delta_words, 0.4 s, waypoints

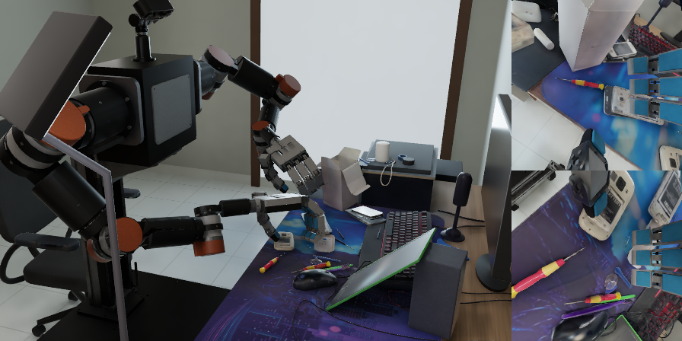R 99 717 1381, 12 98 -18, -97 16 18, 57, tips -99 -58 140, -112 -130 143, -85 -146 139, -58 -162 136. L 130 663 1622, 37 90 24, 76 -14 -64, 57, tips -101 59 139, -109 131 141, -82 147 140, -51 156 134. Camera 754, 0 34 94, 100 0 0

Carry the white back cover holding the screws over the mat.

R right 19 up 2 near 28 tipaway 4 ccw 1 tipright 6 open 2t500500500i500500500m500500500r500500500 L right 0 tipaway 0 open 1t500501500m500499500
